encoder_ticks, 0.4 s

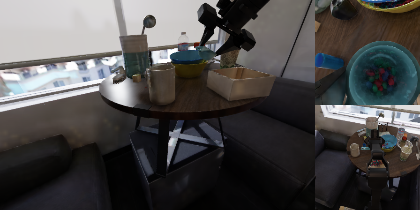R joints 12 104 75 -19 4 47, 480 91 133, 67 8 -74, -41 -78 -46, 55. Camera 201 488 175, 74 -48 -47, -57 -82 -6
2184,3230,2905,1831,2088,2580,55

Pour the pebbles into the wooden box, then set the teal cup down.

2137,2999,2615,2039,2039,2946,43
